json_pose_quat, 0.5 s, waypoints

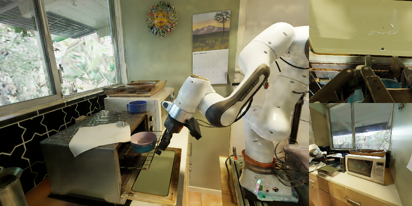R 414 206 150, 47 6 -88, -16 99 -1, 36. Camera 214 749 498, 35 -91 -24, -93 -35 -5
{"arm": {"position": [0.414, 0.206, 0.150], "rotation": [0.242, -0.081, 0.967, 0.013], "gripper": 0.036}}

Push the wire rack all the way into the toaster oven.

{"arm": {"position": [0.504, 0.222, 0.142], "rotation": [0.309, -0.063, 0.949, 0.021], "gripper": 0.035}}
